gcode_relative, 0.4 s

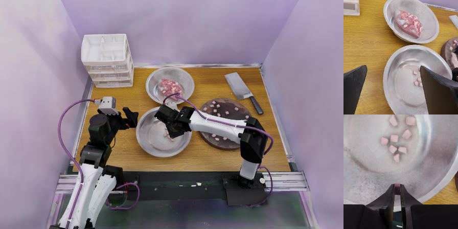R 209 27 117, 38 15 -91, 38 -93 1, 8. L 250 236 247, 93 -25 -25, -17 -94 30, 86. Camera -169 45 965, 50 -1 -87, -1 -100 0

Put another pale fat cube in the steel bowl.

T1 G91 G1 X-4.1 Y12.0 Z-28.6 A-0.1 B-0.2 C3.5 S0.0
